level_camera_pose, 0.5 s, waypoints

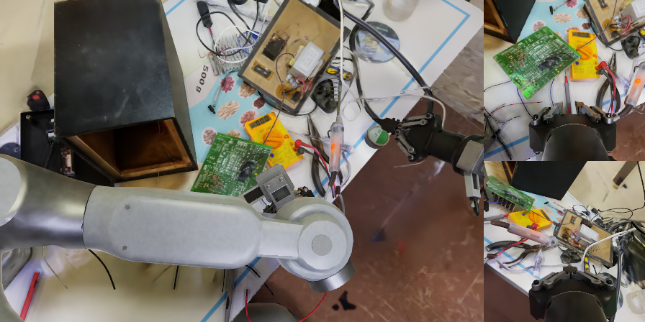R 268 651 312, -55 57 61, 28 -57 77, 0. L 85 704 163, 2 92 38, 86 -21 46, 25. Camera 754, 0 94 33, 100 0 0
R567663328445557561528443577000 L521676291502592538586479546025

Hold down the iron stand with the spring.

L523664286519590538591469528026
